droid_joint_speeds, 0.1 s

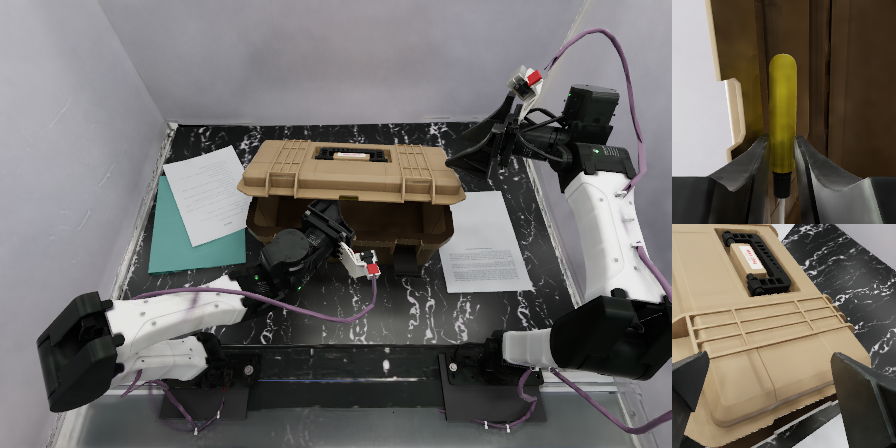R joints -8 79 79 -30 -69 -17, 343 -207 338, 46 87 -19, 85 -49 -18, 91. L joints -57 69 35 29 -21 90, 277 34 262, 80 -60 -7, -4 6 -100, 18. Camera -121 24 846, 51 1 -86, -1 -100 -2

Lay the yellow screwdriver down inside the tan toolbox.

[-0.23, 0.06, -0.06, 0.56, -0.14, 0.34, 0.34, 0.21, 0.10, 0.29, -0.19, 0.22, 0.03, 1.00]
